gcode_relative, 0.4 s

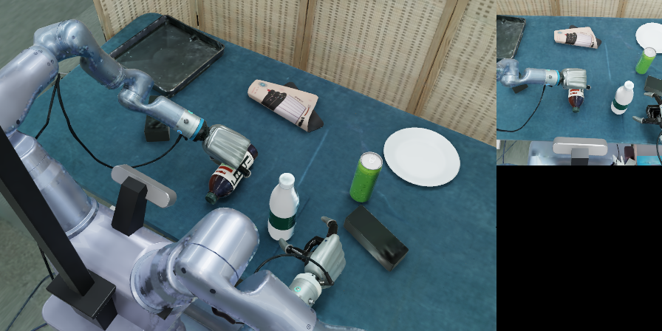R 303 -224 109, 45 89 0, 89 -45 0, 98, tips -40 76 130, -44 161 132, -49 80 93, -60 80 76, -71 82 58. L 404 35 54, 0 0 -100, 5 -100 0, 63, tips 19 79 132, 36 133 152, 41 67 105, 50 71 82, 65 73 70. Camera -212 -408 1060, 51 33 -80, 54 -84 0

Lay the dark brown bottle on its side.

T1 G91 G1 X0.8 Y-0.9 Z0.7 A-0.1 B-0.1 C0.0 S98.0
T2 G91 G1 X0.2 Y-0.1 Z-4.1 A0.3 B0.2 C0.1 S80.2
T2 M100 (thumb) 0.5 -2.3 2.0
T2 M100 (index) -0.4 4.6 0.0
